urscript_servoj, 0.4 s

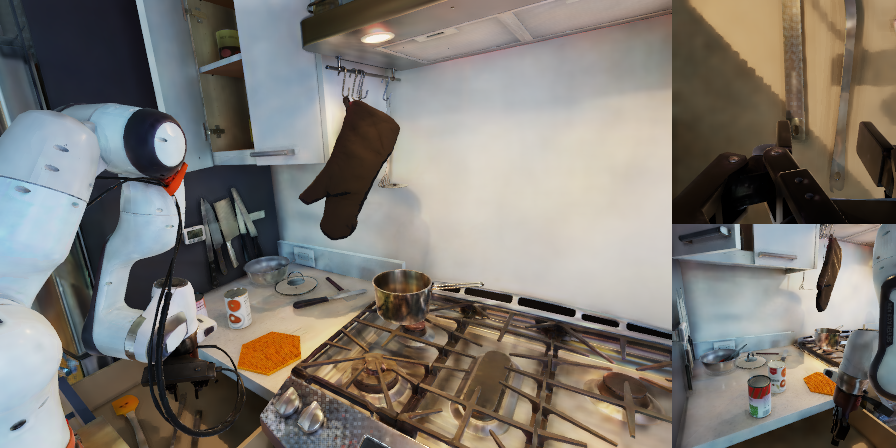R joints 8 30 18 -159 -5 196 -22, 302 220 -48, 2 21 -98, -76 63 12, 45. Camera 0 -563 563, 76 61 -25, 61 -79 -8
servoj([0.1367, 0.5259, 0.3229, -2.7778, -0.0860, 3.4135, -0.3855])
rq_move(124)

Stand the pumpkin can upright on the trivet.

servoj([0.1249, 0.2161, 0.4138, -2.5848, -0.0522, 2.8714, -0.1741])
rq_move(70)
